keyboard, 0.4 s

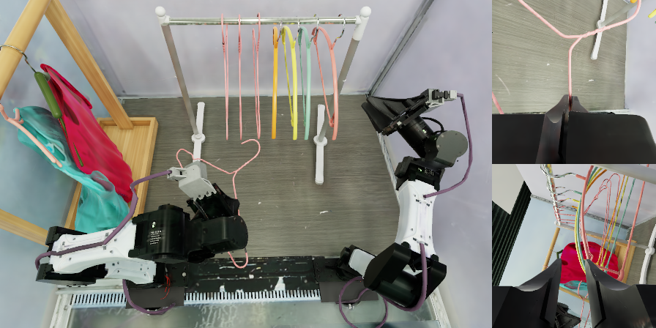R 306 510 431, -59 -22 78, 6 95 31, 31. L -25 609 213, 26 54 80, 84 -54 9, 3. Camera 947, 1 89 46, 100 -1 0

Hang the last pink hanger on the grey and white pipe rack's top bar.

L> a15 r55 w36 i8 e7 l13 x3
